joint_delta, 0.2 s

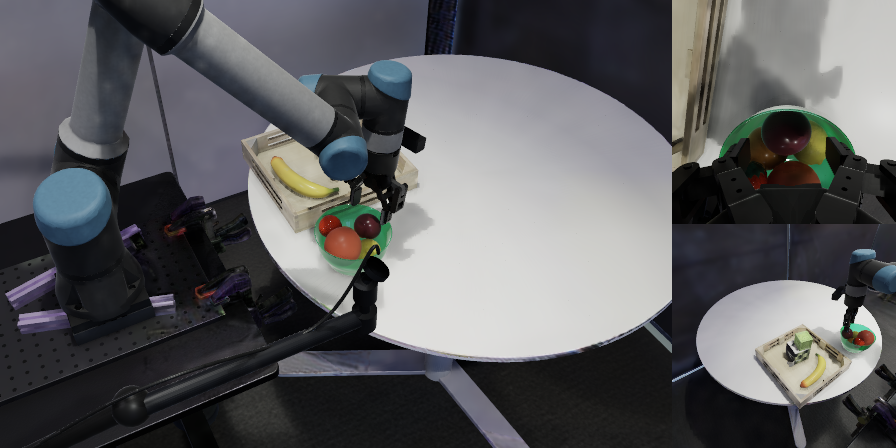R joints -200 -68 114 -130 -94 -38, 514 -60 111, -13 -3 -99, 32 -95 -1, 67. Camera -17 -952 1096, 32 63 -70, 89 -46 -1

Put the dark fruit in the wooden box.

R499533517453499498501
